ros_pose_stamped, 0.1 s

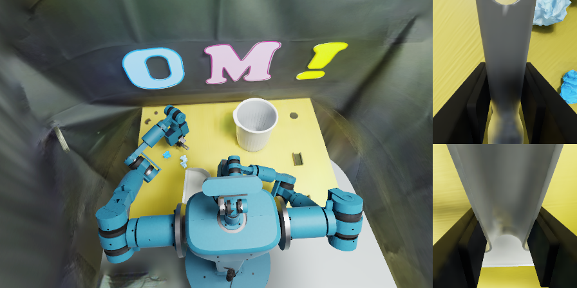R 326 34 67, 3 26 -96, -99 10 0, 25. L 588 242 72, -6 -4 -100, -68 73 1, 19. Camera -198 39 1359, 51 -1 -86, -5 -100 -2
right_pose: {position: {x: 0.3257, y: 0.0338, z: 0.0669}, orientation: {x: -0.664, y: 0.736, z: 0.088, w: 0.099}}
right_gripper: {position: 0.0252}
left_pose: {position: {x: 0.5881, y: 0.2424, z: 0.0724}, orientation: {x: 0.368, y: -0.929, z: 0.009, w: 0.036}}
left_gripper: {position: 0.0195}

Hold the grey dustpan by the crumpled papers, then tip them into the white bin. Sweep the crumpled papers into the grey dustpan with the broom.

right_pose: {position: {x: 0.3307, y: 0.0326, z: 0.0867}, orientation: {x: -0.664, y: 0.735, z: 0.091, w: 0.101}}
right_gripper: {position: 0.0000}
left_pose: {position: {x: 0.5824, y: 0.2488, z: 0.1056}, orientation: {x: 0.349, y: -0.936, z: 0.014, w: 0.038}}
left_gripper: {position: 0.0000}
